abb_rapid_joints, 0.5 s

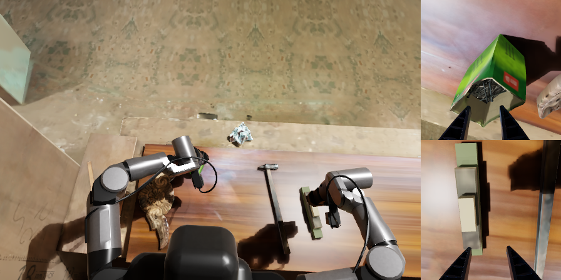R joints -80 -102 84 -94 74 -76 -89, 324 -451 199, -4 0 -100, -17 98 1, 36. L joints -94 35 -89 -77 -97 -60 3, 492 31 121, 25 -10 -96, -31 93 -18, 28. Camera 53 -37 1326, 41 1 -91, 6 -100 2
T_ROB_R: MoveAbsJ [-80.1,-101.9,84.4,-94.2,74.4,-75.8,-88.9], vmax, fine, tool0;
T_ROB_R: g_MoveTo 35.6;
T_ROB_L: MoveAbsJ [-94.1,35.2,-88.8,-76.7,-97.0,-60.0,3.5], vmax, fine, tool0;
T_ROB_L: g_MoveTo 28.3;

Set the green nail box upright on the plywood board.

T_ROB_R: g_MoveTo 35.7;
T_ROB_L: MoveAbsJ [-97.6,36.1,-85.8,-73.1,-87.8,-67.5,43.3], vmax, fine, tool0;
T_ROB_L: g_MoveTo 66.2;
